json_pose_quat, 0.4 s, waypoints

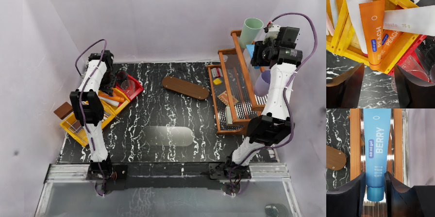R 425 -411 339, 79 -3 -62, -2 -100 2, 29. L 426 313 127, 7 31 -95, 99 -14 3, 47. Camera -176 2 947, 50 2 -86, 0 -100 -2
{"right": {"position": [0.425, -0.411, 0.339], "rotation": [0.015, 0.899, -0.003, 0.437], "gripper": 0.029}, "left": {"position": [0.426, 0.313, 0.127], "rotation": [0.094, -0.745, -0.648, -0.131], "gripper": 0.047}}

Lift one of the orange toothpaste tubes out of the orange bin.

{"right": {"position": [0.427, -0.411, 0.344], "rotation": [0.017, 0.895, -0.001, 0.445], "gripper": 0.000}, "left": {"position": [0.426, 0.312, 0.127], "rotation": [0.092, -0.745, -0.648, -0.131]}}
